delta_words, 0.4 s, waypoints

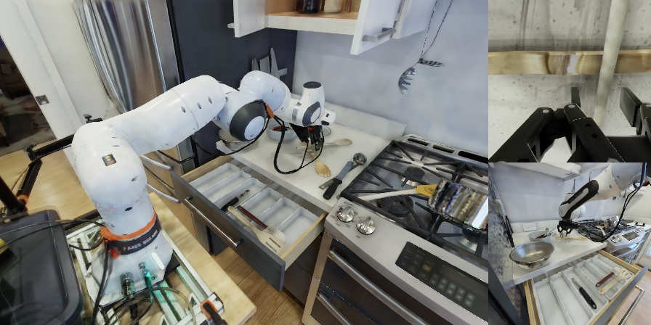R 334 619 1007, 23 95 22, -24 -17 96, 44. Camera 637, -1 58 82, 100 2 0

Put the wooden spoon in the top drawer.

R right 2 down 1 away 2 tipaway 1 tipright 1 close 44
